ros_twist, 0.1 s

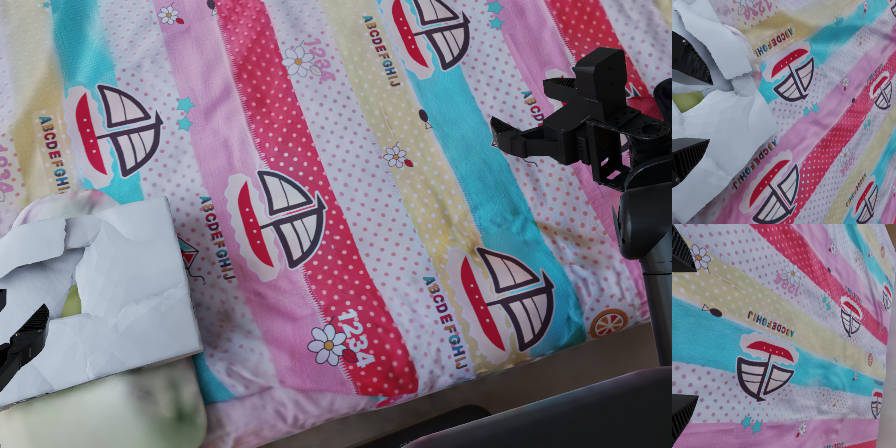R 479 -332 162, 77 23 -59, 29 -96 -1, 94. L 389 355 254, 59 -40 -70, -63 -78 -8, 46. Camera 160 54 929, 29 -10 -95, -34 -94 0

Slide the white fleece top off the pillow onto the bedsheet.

right_twist: {linear: {x: 0.000, y: 0.000, z: 0.000}, angular: {x: 0.00, y: 0.00, z: 0.00}}
right_gripper: {position: 0.094}
left_twist: {linear: {x: 0.034, y: 0.027, z: -0.043}, angular: {x: 0.21, y: 0.12, z: -0.61}}
left_gripper: {position: 0.046}
